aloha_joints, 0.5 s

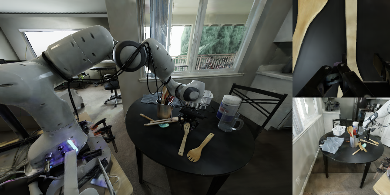R joints -23 65 0 -70 -9 123 -34, 607 -304 56, -25 -5 -97, -29 96 3, 48. Camera 72 -497 579, 59 67 -46, 74 -67 -3
[-0.410, 1.139, -0.008, -1.224, -0.153, 2.149, -0.596, 0.55]

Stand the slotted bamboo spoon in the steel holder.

[-0.393, 1.177, -0.025, -1.169, -0.158, 2.134, -0.588, 0.54]
